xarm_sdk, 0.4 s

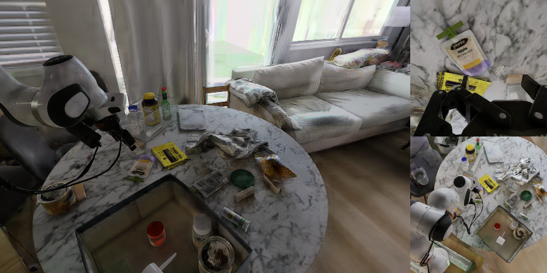R 542 51 105, 32 0 -95, 2 100 1, 88. Camera 232 -527 556, 67 48 -57, 59 -81 1
arm.set_servo_cartesian([542.5, 51.2, 105.2, 179.6, 18.7, 178.8])
arm.set_gripper_position(850)

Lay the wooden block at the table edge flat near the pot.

arm.set_servo_cartesian([582.0, 100.8, 82.8, 180.0, 21.3, 178.3])
